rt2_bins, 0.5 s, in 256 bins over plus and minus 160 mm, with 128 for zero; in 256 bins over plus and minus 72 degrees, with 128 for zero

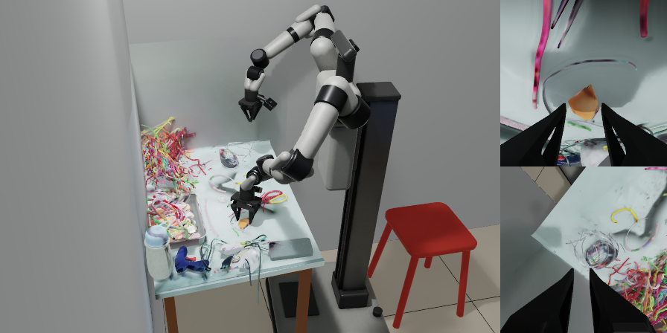R 266 -314 215, 0 0 -100, 61 79 0, 21. L 332 88 15, 11 18 -98, -87 49 0, 47. Camera 453 1585 1280, -8 -82 -56, -100 9 0

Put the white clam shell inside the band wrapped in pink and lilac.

0 128 128 128 128 128 128 194 131 129 156 128 128 128 123
